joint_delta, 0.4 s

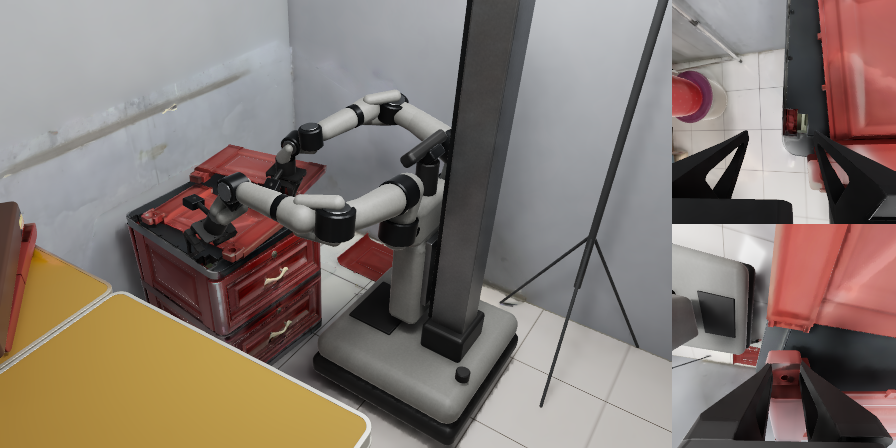R joints -104 10 -68 -97 17 66 -84, 370 113 566, 3 -3 -100, 98 21 2, 29. L joints -93 83 -76 -96 93 59 3, 407 418 553, 48 9 -87, -6 -99 -14, 81. Camera -600 1236 1483, 48 -67 -56, -82 -58 0

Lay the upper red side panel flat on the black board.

R510443496563563589574471 L468487466518498495487501
